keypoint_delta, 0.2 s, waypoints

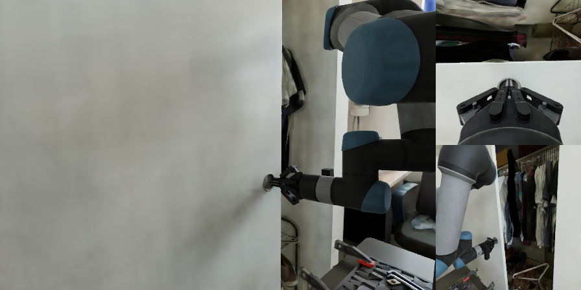R 191 214 697, -62 8 78, 5 100 -7, 1. Camera 405, 0 12 99, 100 3 0

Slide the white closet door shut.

R560497549500512499500503499
